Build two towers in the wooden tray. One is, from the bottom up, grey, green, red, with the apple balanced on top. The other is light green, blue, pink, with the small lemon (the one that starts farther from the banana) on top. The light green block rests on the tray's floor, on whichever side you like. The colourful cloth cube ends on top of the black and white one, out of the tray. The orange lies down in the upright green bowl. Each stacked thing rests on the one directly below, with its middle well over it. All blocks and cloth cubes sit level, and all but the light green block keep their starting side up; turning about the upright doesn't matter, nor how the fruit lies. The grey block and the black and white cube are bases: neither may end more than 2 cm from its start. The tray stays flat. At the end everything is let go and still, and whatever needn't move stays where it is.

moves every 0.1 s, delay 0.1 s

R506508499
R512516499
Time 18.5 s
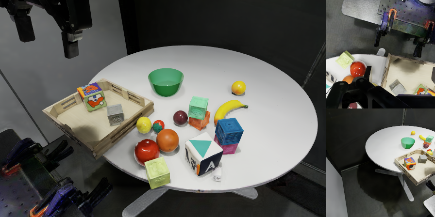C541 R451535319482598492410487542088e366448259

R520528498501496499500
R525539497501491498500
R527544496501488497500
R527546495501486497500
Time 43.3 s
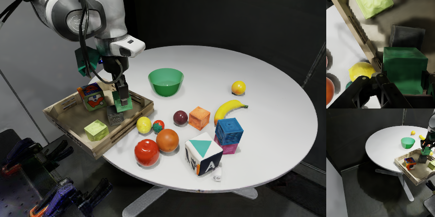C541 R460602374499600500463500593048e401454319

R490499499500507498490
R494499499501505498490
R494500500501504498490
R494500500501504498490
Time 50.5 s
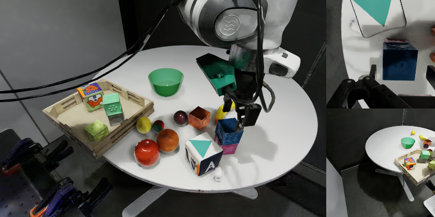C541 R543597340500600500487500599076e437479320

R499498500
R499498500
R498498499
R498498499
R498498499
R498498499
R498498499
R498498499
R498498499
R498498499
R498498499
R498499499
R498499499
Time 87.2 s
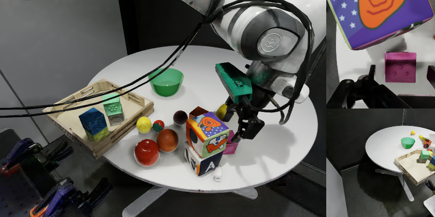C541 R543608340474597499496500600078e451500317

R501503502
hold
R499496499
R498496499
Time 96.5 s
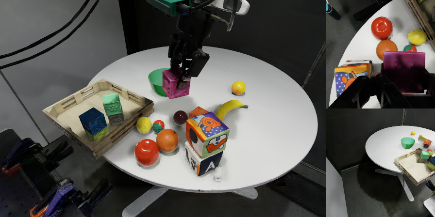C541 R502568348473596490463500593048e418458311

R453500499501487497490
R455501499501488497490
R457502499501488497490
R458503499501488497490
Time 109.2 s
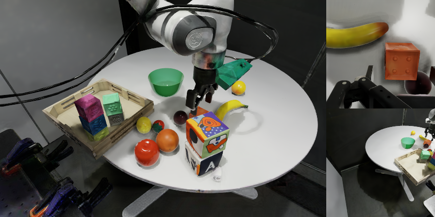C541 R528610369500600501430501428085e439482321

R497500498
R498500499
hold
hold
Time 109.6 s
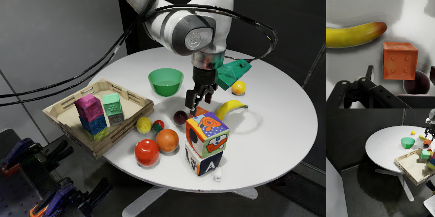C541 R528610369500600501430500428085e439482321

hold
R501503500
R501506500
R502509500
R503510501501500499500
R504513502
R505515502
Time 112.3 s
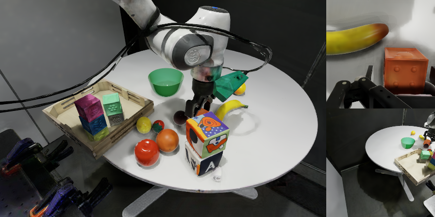C541 R528620369500600500430500428085e441487322

R498499499
R497499499
R497499499
R497499499
R497499499
R497499499
R497499499
R497499499
R497499499
R497499499
R498499499
R498498499
R499498499
R499498499
R499498499500500501460
R499498499500500501460
R499499500500500501460
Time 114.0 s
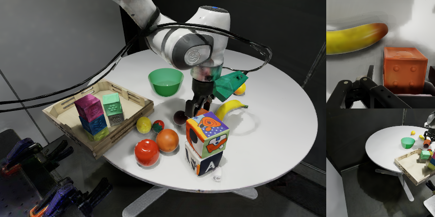C541 R528620369500600500430500428077e441487322

R500500500500500500460
R501501500500500500460
R501502500500500500460
R498492499499500501460
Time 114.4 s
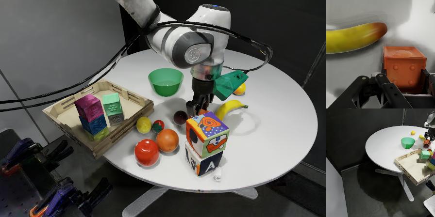C541 R527619369499600500430500428049e441486322

R496481498499500502460
R494462498499501502460
R493445499
R480435500499505500490
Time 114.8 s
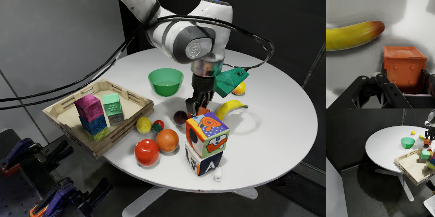C541 R527614368497600500430498428049e440484321

R467433500499509499490
R450440501499512499490
R438449501499514499490
R437462499498513498490
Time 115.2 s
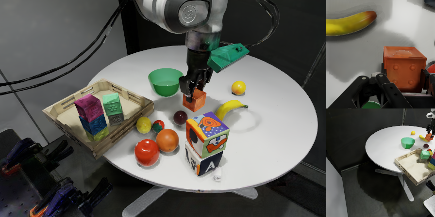C541 R519596370497600501425498434049e431472318

R440471496498513498490
R448477495498512497490
R453482495499511496490
R456485496499511495490
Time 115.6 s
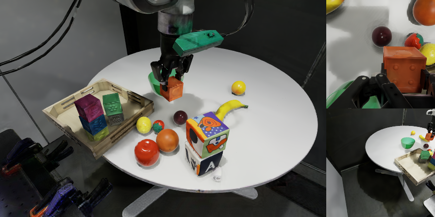C541 R500588372495600501418496444049e420460314

R457486496499510495490
R457488497499510495490
R457489498499510494490
R458489499499510494490
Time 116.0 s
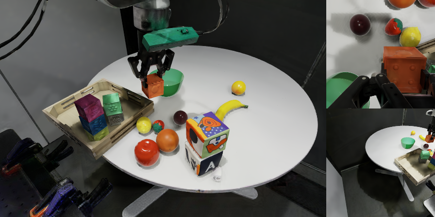C541 R485585372495600501412495452049e411454310

R457492499500510494490
R457494500500510495490
R457495500500510495490
R472495501500508495490
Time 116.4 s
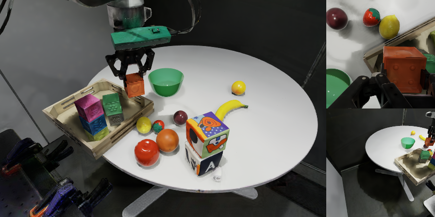C541 R471584372495600500408496461049e403450306

R474498502501507495490
R476501503501507495490
R476503504501506495490
R478503505501506495490
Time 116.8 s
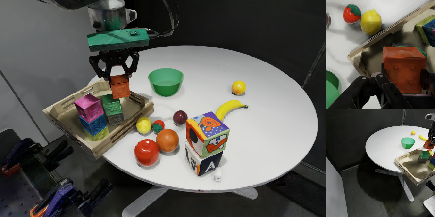C541 R460585372496600500405496469049e399448304

R485500506501504496490
R492501505501503496490
R497503505501502496490
R499504506501501496490
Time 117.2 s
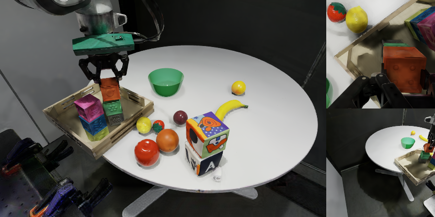C541 R453588372496600499404496472049e397447303

R500505507501501496490
R500505508501501496490
R501505509501501496490
R501506509501501496490
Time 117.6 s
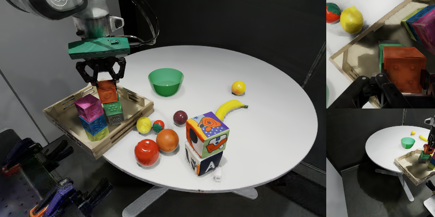C541 R450590372496600499404496474049e396447303

R503506509501500496490
R505504509501500496490
R507503509501500496490
R508502510501500496490
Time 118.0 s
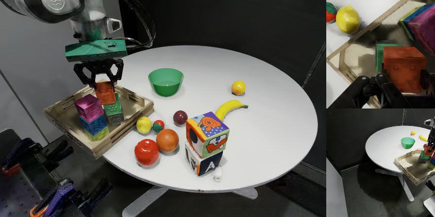C541 R449591371496600500404496474049e396447303

R508501510501500496490
R508501510501500496490
R507501508500500497490
R506501506
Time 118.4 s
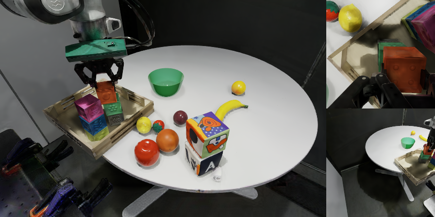C541 R449591373498600500403499474049e396447304

R505501504
R505500503
R504500501
R503500500
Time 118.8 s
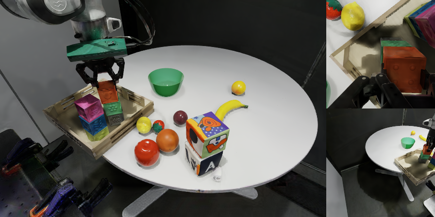C541 R450591374500600500403500474049e397448305

hold
hold
hold
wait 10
R499499499500500500536
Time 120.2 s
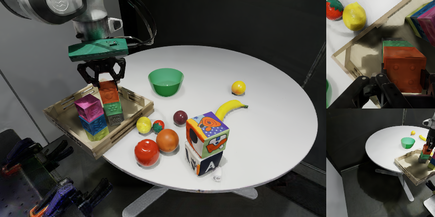C541 R451591374500600500403500474049e397448305

R499499500500500500536
R499499500500500500536
R499499500500500500528
R498488498499500501518
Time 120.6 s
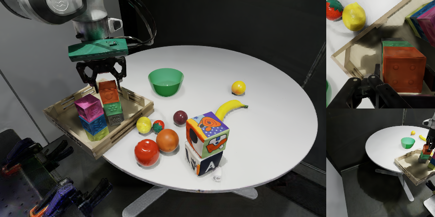C541 R451591374500600500403500474070e397448305

R497477496498500502509
R505461494499496501500
R515449492500492500500
R528457488502487500500
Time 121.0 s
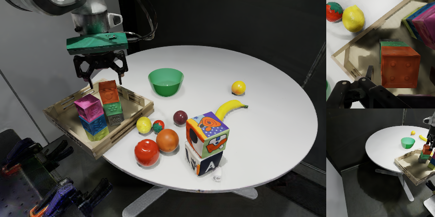C541 R451586373498600498404497473085e396447302

R538469483502483499500
R538484482502484500500
R539503483501483500505
R538517485501483500505
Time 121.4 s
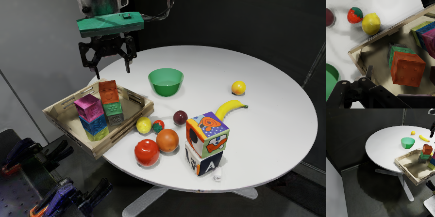C541 R461576369499600499409499460085e394445297

R539527487501482500505
R531525494501487499500
R529533497502486499500
R526539500502485500500
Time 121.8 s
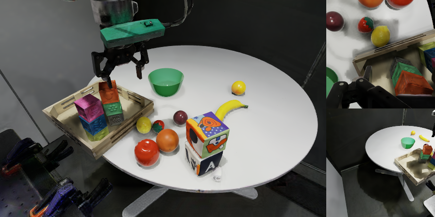C541 R469581363499600499416498446089e398447299

R526546499502483500500
R521537501502488500500
R518541502502489500500
R515542504503489500500
